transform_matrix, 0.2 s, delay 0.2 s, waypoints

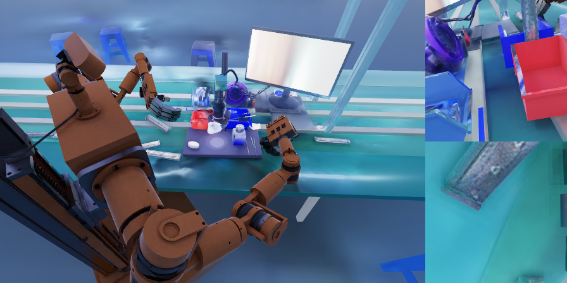R 735 -162 9, 20 -55 -81, -98 -9 -19, 66, tips -131 -45 138, -166 -121 131, -145 -151 130, -121 -177 117. L 405 428 102, 93 2 -37, 14 -94 31, 121, tips -131 38 143, -217 178 106, -191 209 105, -162 233 93. Camera 9 -557 845, 40 56 -72, 82 -58 0
right matrix: -0.030 -0.979 0.203 0.735 -0.834 -0.088 -0.545 -0.162 0.551 -0.186 -0.813 0.009; gripper: 0.066; thumb: -0.131 -0.045 0.138; index: -0.166 -0.121 0.131; middle: -0.145 -0.151 0.130; ring: -0.121 -0.177 0.117
left matrix: 0.345 0.143 0.928 0.405 0.343 -0.939 0.017 0.428 0.874 0.312 -0.373 0.102; gripper: 0.121; thumb: -0.131 0.038 0.143; index: -0.217 0.178 0.106; middle: -0.191 0.209 0.105; ring: -0.162 0.233 0.093

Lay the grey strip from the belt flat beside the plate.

right matrix: -0.030 -0.980 0.196 0.737 -0.839 -0.082 -0.538 -0.159 0.544 -0.181 -0.820 0.003; gripper: 0.046; thumb: -0.132 -0.050 0.134; index: -0.145 -0.104 0.130; middle: -0.123 -0.133 0.129; ring: -0.101 -0.159 0.117
left matrix: 0.346 0.143 0.927 0.405 0.343 -0.939 0.017 0.428 0.873 0.312 -0.374 0.102; thumb: -0.131 0.037 0.143; ring: -0.161 0.232 0.094
